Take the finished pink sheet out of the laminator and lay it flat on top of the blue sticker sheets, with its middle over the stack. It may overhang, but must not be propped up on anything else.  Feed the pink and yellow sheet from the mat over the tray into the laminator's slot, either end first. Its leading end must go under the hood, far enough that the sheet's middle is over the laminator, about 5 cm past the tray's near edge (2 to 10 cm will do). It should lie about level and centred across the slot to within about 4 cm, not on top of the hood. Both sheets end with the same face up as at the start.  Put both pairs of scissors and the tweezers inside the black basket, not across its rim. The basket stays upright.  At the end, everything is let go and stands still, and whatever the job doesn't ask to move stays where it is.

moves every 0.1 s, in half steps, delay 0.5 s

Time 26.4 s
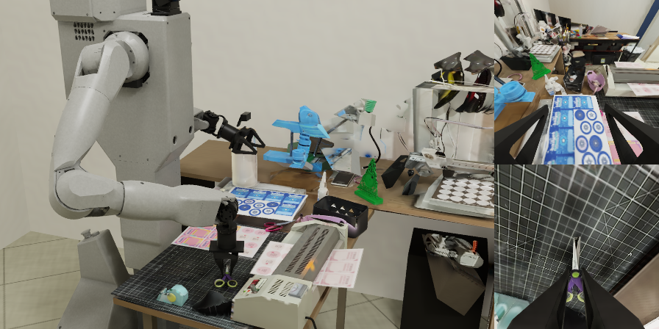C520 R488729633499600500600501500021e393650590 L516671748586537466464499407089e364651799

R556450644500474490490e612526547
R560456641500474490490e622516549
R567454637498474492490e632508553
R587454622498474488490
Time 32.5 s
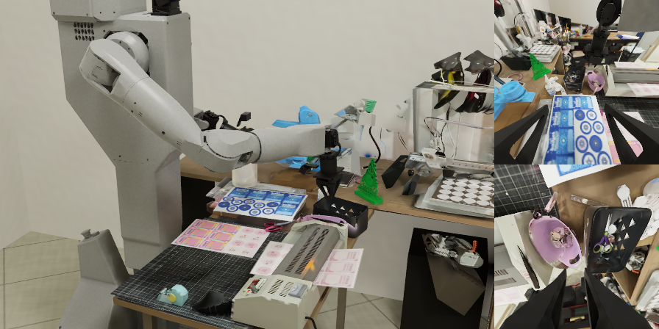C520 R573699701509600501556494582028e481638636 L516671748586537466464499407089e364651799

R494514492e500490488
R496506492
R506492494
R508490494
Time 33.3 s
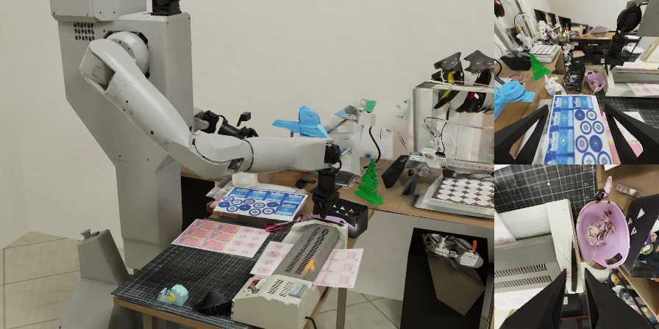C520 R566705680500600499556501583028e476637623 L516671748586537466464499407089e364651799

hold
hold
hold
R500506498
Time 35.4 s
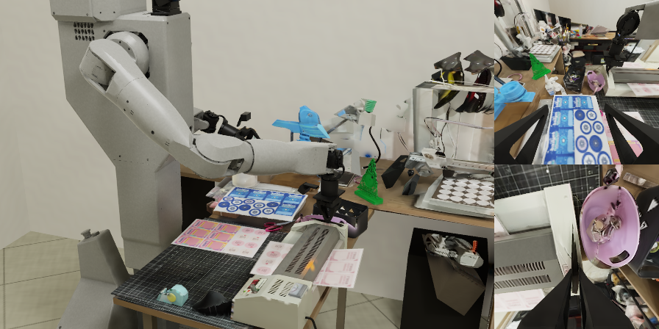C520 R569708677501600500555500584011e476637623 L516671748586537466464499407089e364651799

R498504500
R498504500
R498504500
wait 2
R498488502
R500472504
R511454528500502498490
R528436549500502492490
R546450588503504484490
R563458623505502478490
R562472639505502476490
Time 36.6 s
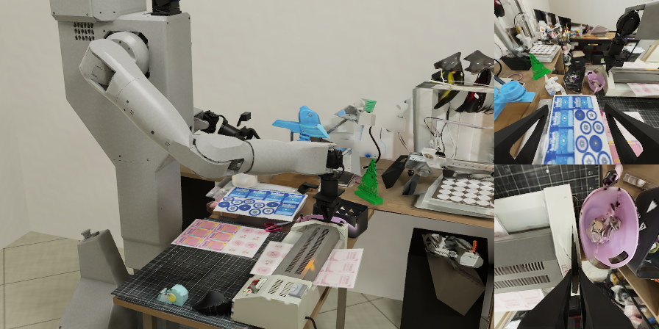C520 R568708678501600500553500585011e476637624 L516671748586537466464499407089e364651799

R558480638503504478490
R555486626503504480490
R555486620503504482490
R544506592503504486490
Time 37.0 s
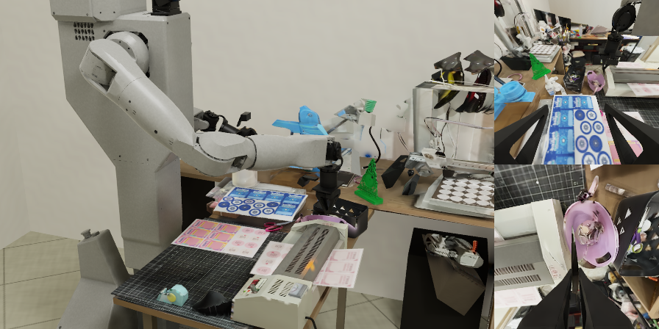C520 R571704689505600500555498583011e479636629 L516671748586537466464499407089e364651799

R535526565500502490490
R523548533
R514568507
R510574498
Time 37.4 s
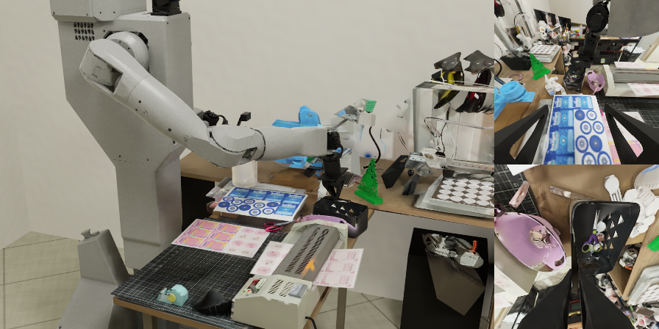C520 R581703714519598502556488582011e485637646 L516671748586537466464499407089e364651799

R510572502
R512556504
R512542512
R512522510
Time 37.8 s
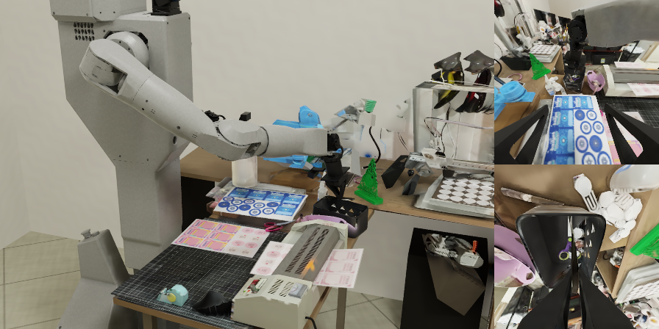C520 R586711726525597503555484582011e487637661 L516671748586537466464499407089e364651799

R512508504
R512496504
R512490496
R510488496
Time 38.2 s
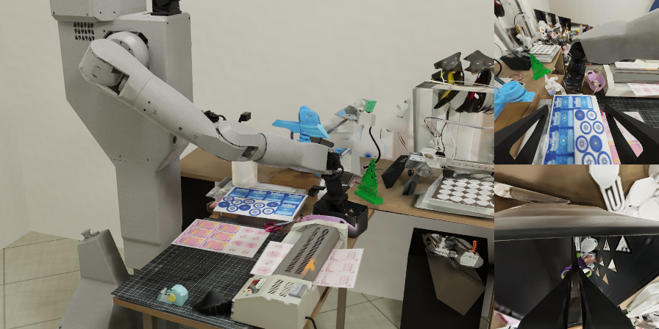C520 R587727725524597502556485581011e486640669 L516671748586537466464499407089e364651799

R510488496
R510488496
R510488498
R510490496
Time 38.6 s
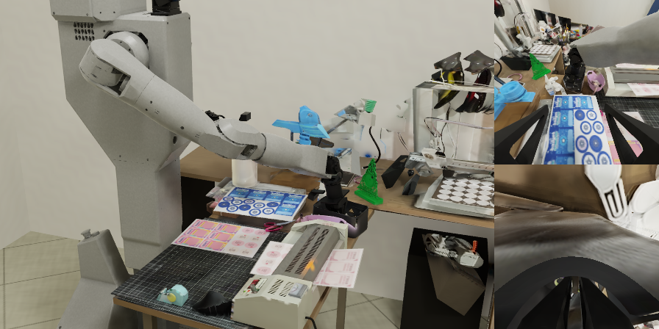C520 R587731727524597502556485581011e485640675 L516671748586537466464499407089e364651799

R506494498
R504494498
R504494498
R504496500
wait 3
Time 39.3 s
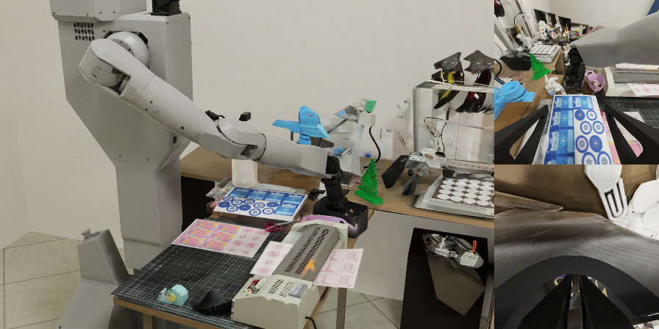C520 R587731727524597502556485581011e485640675 L516671748586537466464499407089e364651799

hold
R500500500500500500516
R500500500500500500516
R500500500500500500514
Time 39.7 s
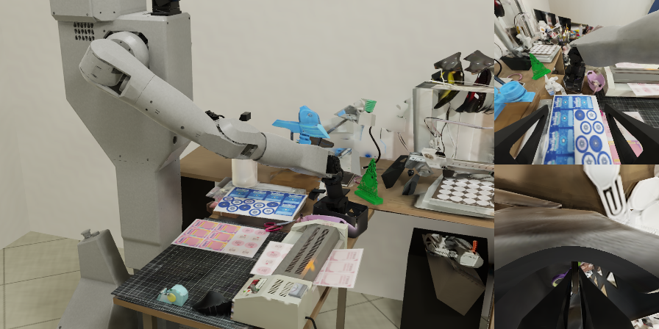C520 R588730727524597502556484581011e486640675 L516671748586537466464499407089e364651799

hold
hold
hold
hold
R496478498
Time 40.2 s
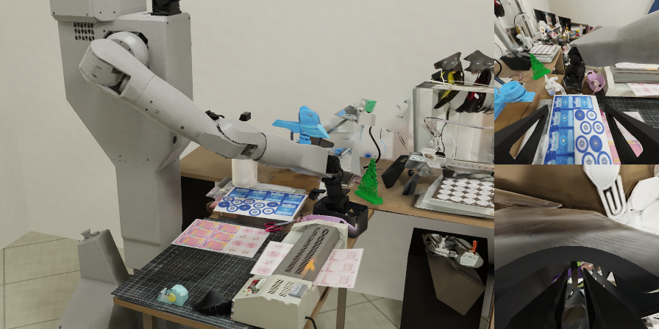C520 R588730727524597502556484581025e486640675 L516671748586537466464499407089e364651799

R494458498
R494414496
R492384490
R481388483500490494500
R471408477498480492500
R442460458492462490506
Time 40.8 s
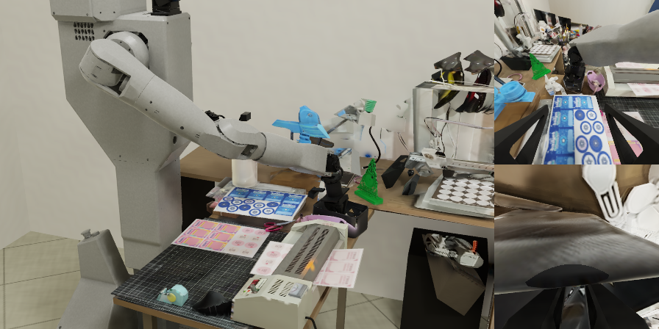C520 R587728728524597502555485582026e486640672 L516671748586537466464499407089e364651799

R426500447490450490506
R442518454492464494500
R438516451490462492505
R432508451491450486500
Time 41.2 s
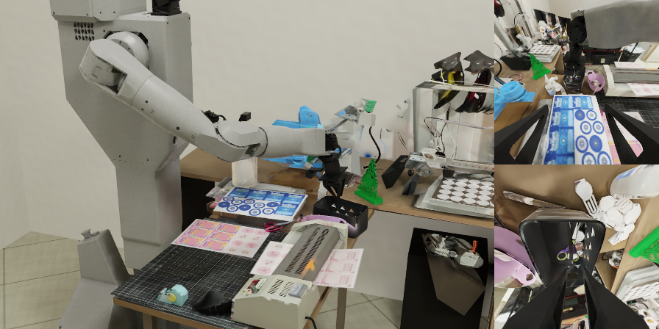C520 R584706727526596503551483584026e487638657 L516671748586537466464499407089e364651799

R412506456491438486506
R414510438489440486500
R419510429487442485507e436494395
R421506433487442485505e432496405
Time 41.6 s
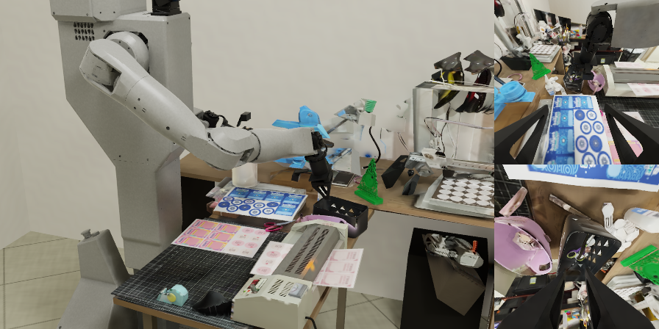C520 R573705719531595506527486595032e482637637 L516671748586537466464499407089e364651799

R418512445490446488507
R406528448488446492505
R430534455490458492505e448492444
R460532460492468490500e451508462
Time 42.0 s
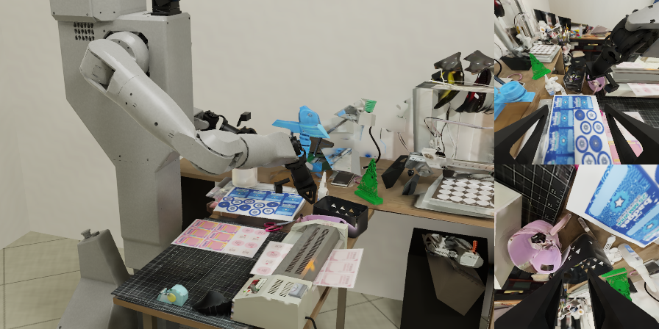C520 R557706713538592514483492598038e475634619 L516671748586537466464499407089e364651799

R479554475496484494500
R468586491498490502500
R476588503e469558521
R490570506e467564527
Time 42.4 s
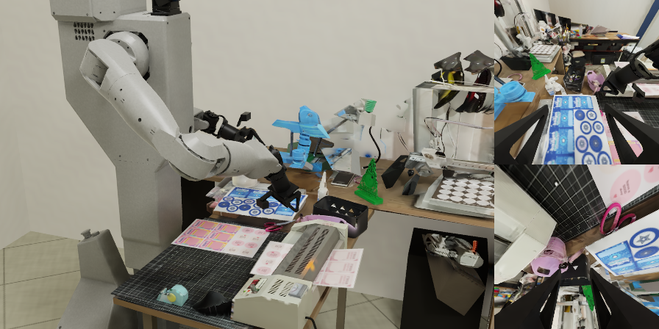C520 R540710703538590523446501584046e464631603 L516671748586537466464499407089e364651799

R492552506e469554523
R484546503
R486526503
R494510504
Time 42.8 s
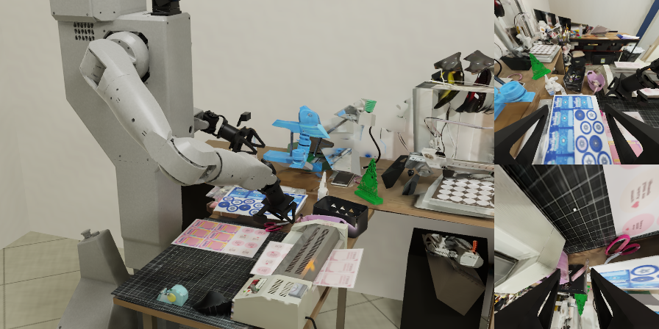C520 R538720698540588525436507577047e459633600 L516671748586537466464499407089e364651799

R500498504
hold
hold
hold
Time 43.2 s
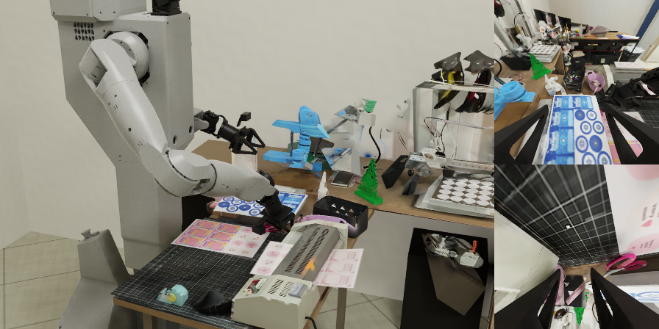C520 R536729698539588525436506577047e454641603 L516671748586537466464499407089e364651799

R488492504504502502500
R480482505506506502500
R462464510516514505500
R446462508522520509500e431526475
R438468507537532514500e411534474
R442480506547542518500
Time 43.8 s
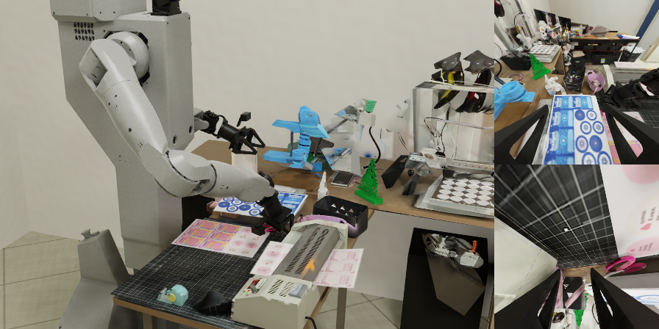C520 R536729699539588525436506577047e453642603 L516671748586537466464499407089e364651799

R444488502553546520500
R450488500553548520500
R456490500551550524500
R456496502549548528500
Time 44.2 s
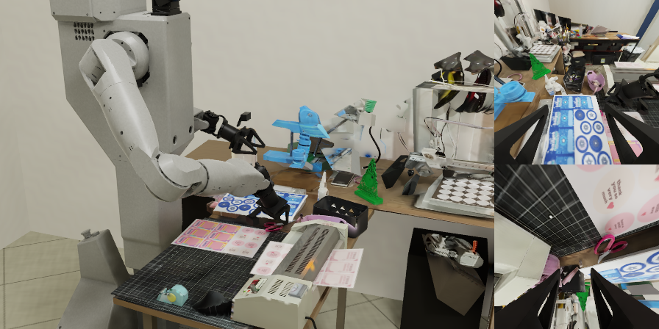C520 R532718702541585533445494583047e446644600 L516671748586537466464499407089e364651799

R458502504547548532500
R462506506547548534500
R464508507545548536500
R464510505545548538500
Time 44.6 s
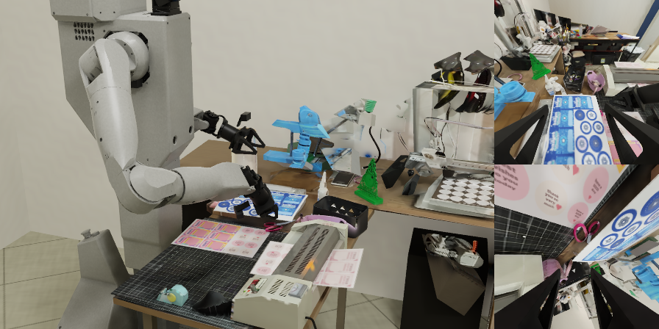C520 R525713703544575549477456587047e430650597 L516671748586537466464499407089e364651799

R464512507545546538500
R466512507545546538500e429532529
R468514507547546538500e429532535
R470516509548550540500
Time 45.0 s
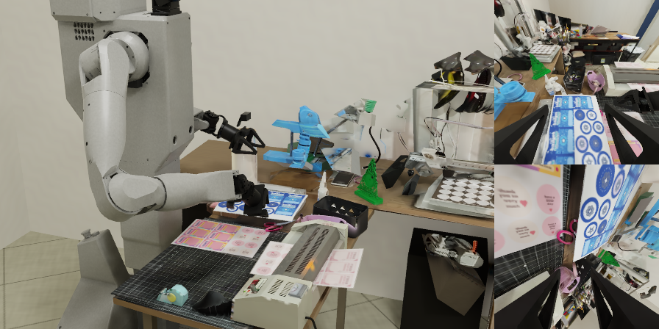C520 R520710704548566558517429568047e417656598 L516671748586537466464499407089e364651799

R469526515548550540500
R473530517549546538500
R481536517549546538500
R490542510547546538500
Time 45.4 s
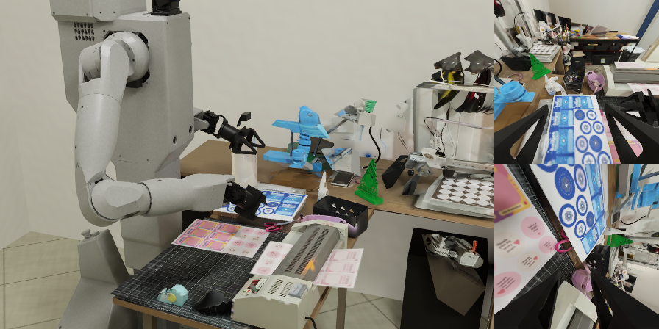C520 R516711704551560561553422533047e405661602 L516671748586537466464499407089e364651799

R494544512547546536500
R493548514549546536500
R495552518547546536500
R499552522545544536500
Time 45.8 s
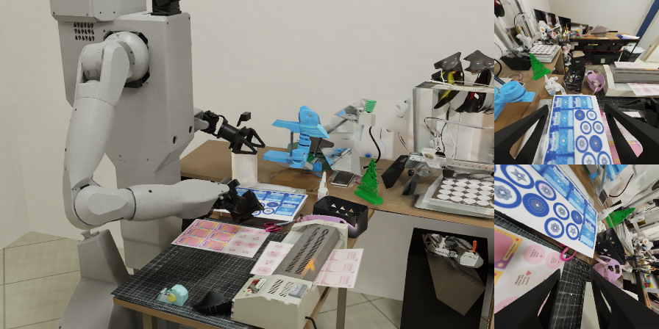C520 R513714705558553562575436485047e393666610 L516671748586537466464499407089e364651799

R505544528537534528500
R513536529529528521500
R511524520519518515500e493518562
R510514512514512509500
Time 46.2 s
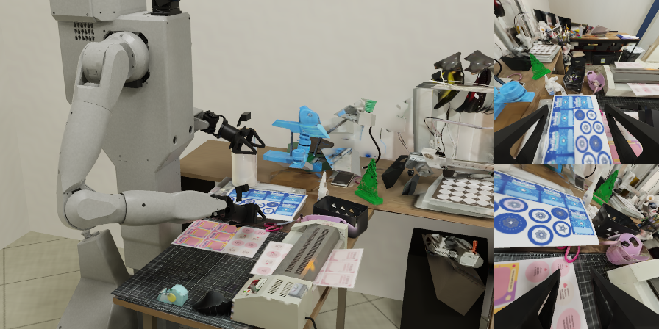C520 R515721705566548558575467442047e384673623 L516671748586537466464499407089e364651799

R504506508506506504500
R498506504
R494506502
R496504500
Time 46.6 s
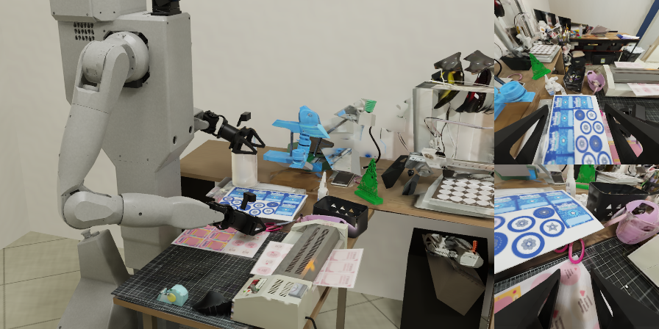C520 R516729708570548553562496422047e380678638 L516671748586537466464499407089e364651799

R496504500
R498504500
hold
hold
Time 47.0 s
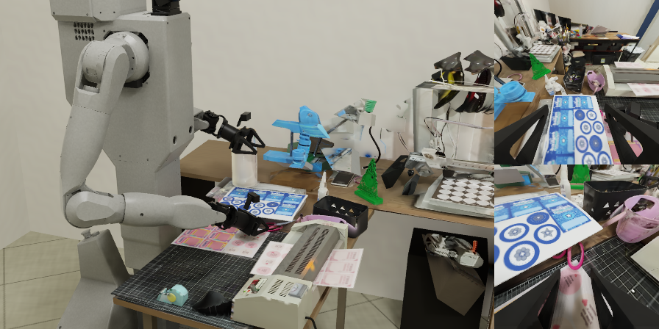C520 R518729710571547552559500420047e380679643 L516671748586537466464499407089e364651799

hold
hold
R504502502500498500500
R508504506
R518510511500496498500
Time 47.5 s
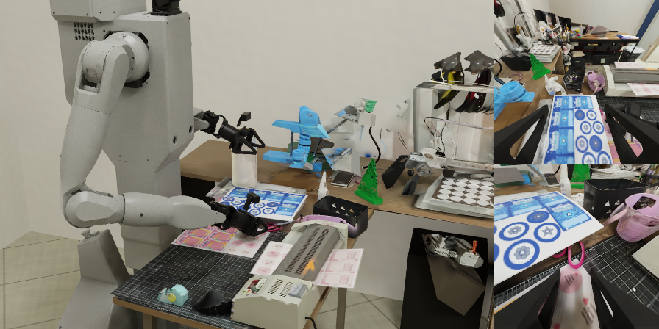C520 R518730710571547552559500420047e380679643 L516671748586537466464499407089e364651799

R525514517500494498500
R533506521
R533500519
R525502517
R519502515
R514502511
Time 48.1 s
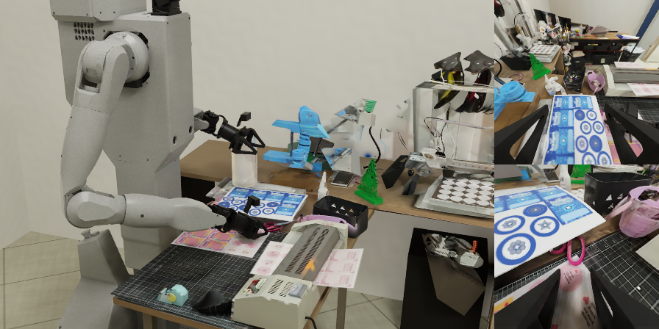C520 R518733710570548553560501420047e381680644 L516671748586537466464499407089e364651799

R510504506
R506504504498500500478
R502502502498500500478
R502502500498500500488
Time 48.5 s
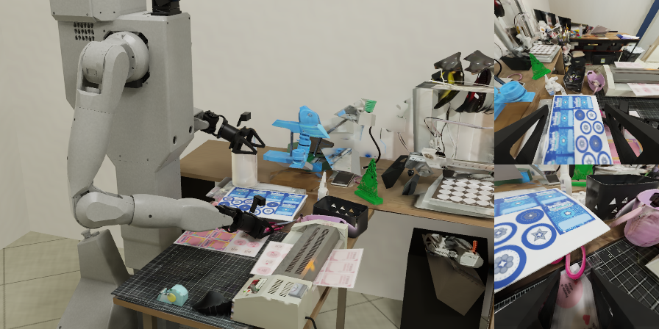C520 R523733714569547554561501421047e386681646 L516671748586537466464499407089e364651799

hold
hold
R502502496
hold
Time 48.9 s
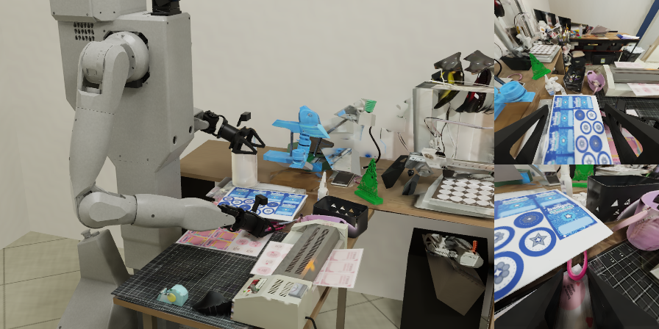C520 R525733715569547555561501421033e388681647 L516671748586537466464499407089e364651799

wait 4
R494502496
R490502492
R483496485
R477492477
R471490467
R469490463
R473492465
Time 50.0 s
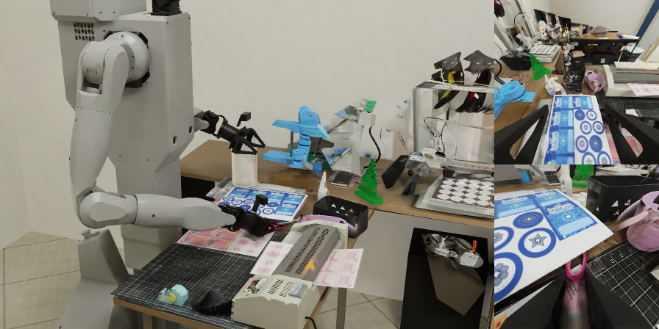C520 R525733715569547554562501421028e388681647 L516671748586537466464499407089e364651799

R477494471
R484498487
R490502500
R494500506
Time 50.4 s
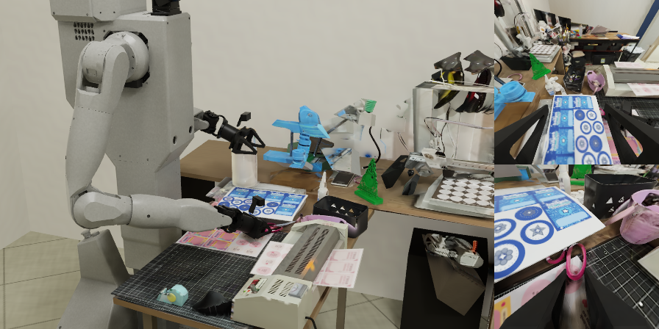C520 R521733710570548553561499421028e384680644 L516671748586537466464499407089e364651799

R496498506
R496498506
R496498506
R496498504
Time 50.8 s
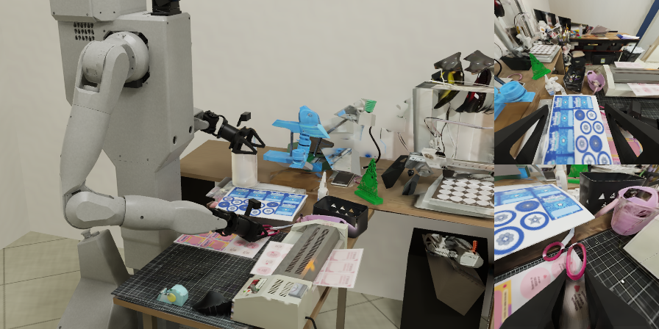C520 R519733704570548553561499421028e381679640 L516671748586537466464499407089e364651799

R498498504
hold
hold
hold
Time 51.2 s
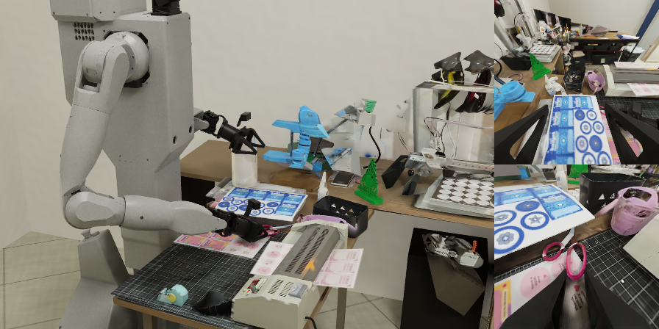C520 R518733704570548553561499421028e381679640 L516671748586537466464499407089e364651799

R500500500500500500520
R500500500500500500520
R500498500500500500512
hold
hold
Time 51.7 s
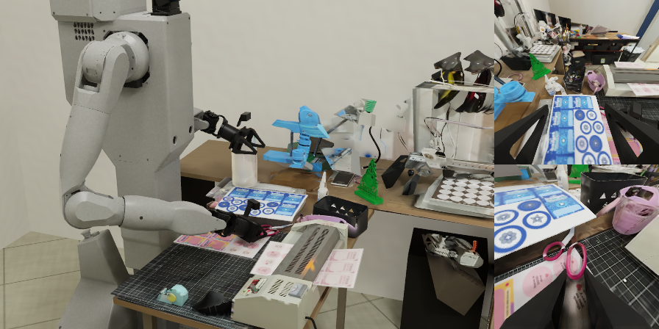C520 R518733704570548554561500421028e381679640 L516671748586537466464499407089e364651799

hold
hold
R494492496
R488482492
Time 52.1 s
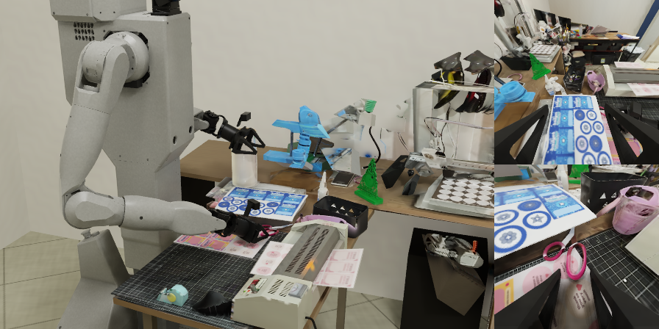C520 R518733704569548554561500421046e380678640 L516671748586537466464499407089e364651799

R479468483498496498500
R471460473494496498500
R481460477478480493500
R492464490464464491500
R508464496453454486500
R529452487449454478500
R531456485455456478500
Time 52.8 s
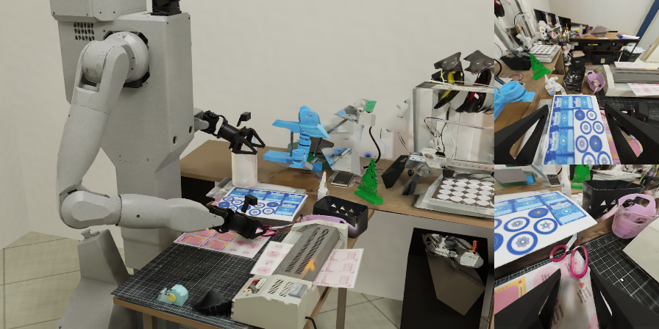C520 R515728704569547555563499422046e379677637 L516671748586537466464499407089e364651799

R523472487469470487500
R518476491467466487500
R510480494465458485500
R506484498473464487500
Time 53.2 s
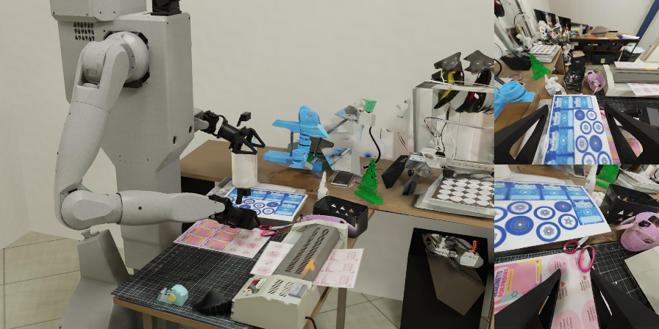C520 R511723705557557559579479443046e383673625 L516671748586537466464499407089e364651799

R525474487471464483500
R519480487467452481500
R508484496465438481500
R516484489467436479500
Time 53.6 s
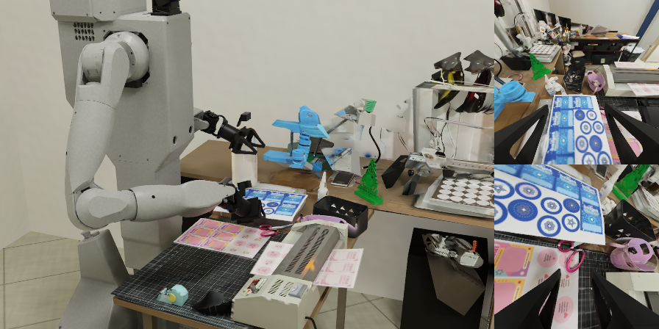C520 R512718704548566558588461472046e395669614 L516671748586537466464499407089e364651799

R519486485467438479500
R519490485467438479500e567474485
R512492490469438481500e562476491
R510494492471438481500
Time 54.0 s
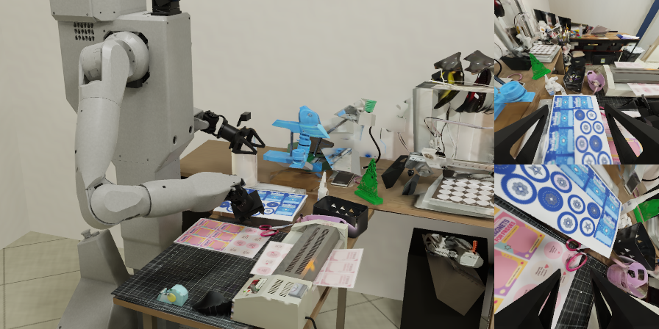C520 R511717705536574557586450510046e407664607 L516671748586537466464499407089e364651799

R504496500471436483500
R516492495471438481500
R518492495471440481500
R518498497471440481500
